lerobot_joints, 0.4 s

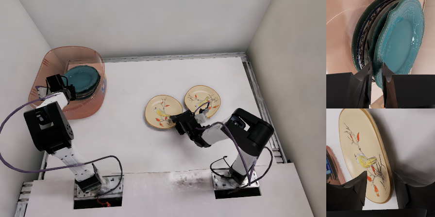R joints 45 101 28 33 23 94, 302 -57 30, 78 21 -59, -48 -40 -78, 43. L joints 19 109 68 -6 -6 -75, 467 470 90, 59 35 -72, 77 0 64, 12. Camera -133 32 940, 49 -3 -87, -6 -100 0
{"right_j1.pos": 44.6, "right_j2.pos": 100.8, "right_j3.pos": 27.6, "right_j4.pos": 33.2, "right_j5.pos": 22.8, "right_j6.pos": 93.8, "right_grip.pos": 49, "left_j1.pos": 18.9, "left_j2.pos": 108.8, "left_j3.pos": 68.0, "left_j4.pos": -5.6, "left_j5.pos": -5.8, "left_j6.pos": -74.6, "left_grip.pos": 14}

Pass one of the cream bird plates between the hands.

{"right_j1.pos": 44.7, "right_j2.pos": 100.9, "right_j3.pos": 27.5, "right_j4.pos": 32.7, "right_j5.pos": 22.8, "right_j6.pos": 93.7, "right_grip.pos": 49, "left_j1.pos": 19.1, "left_j2.pos": 108.7, "left_j3.pos": 66.7, "left_j4.pos": -7.2, "left_j5.pos": -5.9, "left_j6.pos": -74.3, "left_grip.pos": 9}
